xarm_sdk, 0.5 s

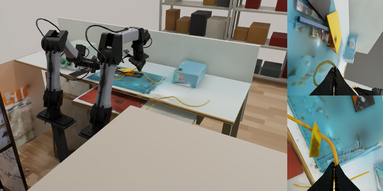R 445 -93 171, 29 14 -95, 93 -28 24, 4. L 471 182 120, 71 -61 -35, 28 -21 94, 3. Camera -669 -777 724, 75 44 -49, 51 -86 0
right.set_servo_cartesian([445.1, -93.1, 171.5, 165.7, -12.4, 76.2])
right.set_gripper_position(32)
left.set_servo_cartesian([470.6, 182.4, 120.2, 110.5, 1.3, 49.6])
left.set_gripper_position(24)

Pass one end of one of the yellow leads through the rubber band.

right.set_servo_cartesian([497.8, -79.0, 169.8, 162.9, -12.9, 74.5])
right.set_gripper_position(0)
left.set_servo_cartesian([470.7, 182.4, 120.3, 110.5, 1.2, 49.6])
left.set_gripper_position(0)
